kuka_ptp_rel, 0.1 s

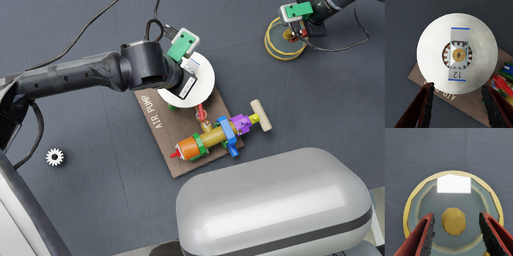R joints 24 136 -101 15 -60 -63, 503 -268 65, 0 48 -88, 100 -1 0, 39. L joints -40 157 -65 15 78 -45, 423 45 195, 19 -22 -96, -76 -65 0, 43. Camera 166 75 1037, 17 -5 -98, -26 -96 0

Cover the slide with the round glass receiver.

R: GRIP(38.2)
L: GRIP(43.2)
